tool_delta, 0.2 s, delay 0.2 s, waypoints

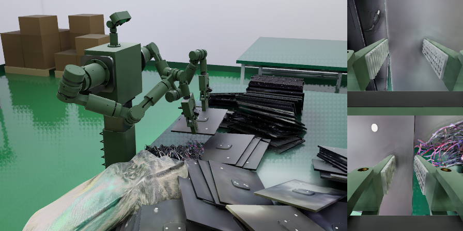R 117 743 1806, 22 94 25, -31 32 -90, 30. L 200 730 2134, 7 99 -10, -34 -7 -94, 54. Camera 871, 0 34 94, 100 0 0

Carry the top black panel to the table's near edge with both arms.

R482497504501500500498 L484504514499500501498
